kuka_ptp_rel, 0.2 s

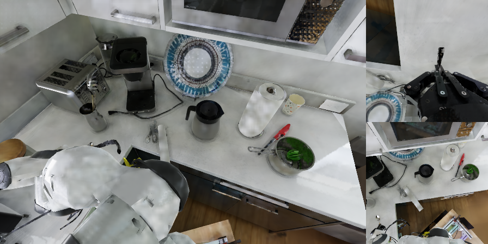R joints -21 16 64 -125 -60 132 100, 501 337 76, 48 -15 -86, 32 95 1, 8. Camera 95 -42 815, 57 -13 -81, -21 -98 0

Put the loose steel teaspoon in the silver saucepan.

PTP_REL {A1 0.50, A2 -0.17, A3 -0.55, A4 -0.10, A5 -0.01, A6 0.17, A7 0.08}
GRIP(0.2)
